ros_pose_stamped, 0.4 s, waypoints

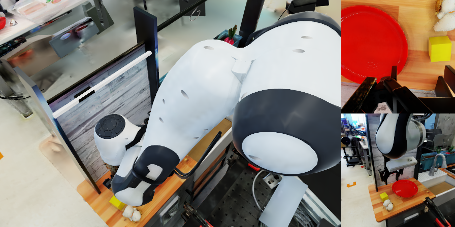R 572 203 116, 9 -1 -100, -15 99 -3, 68. Camera 219 348 916, 43 -44 -79, -72 -70 0
pose: {position: {x: 0.5723, y: 0.2032, z: 0.1162}, orientation: {x: -0.077, y: 0.996, z: -0.010, w: 0.044}}
gripper: {position: 0.0681}

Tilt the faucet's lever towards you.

pose: {position: {x: 0.5565, y: 0.0427, z: 0.1886}, orientation: {x: -0.054, y: 0.998, z: -0.038, w: 0.020}}
gripper: {position: 0.0599}
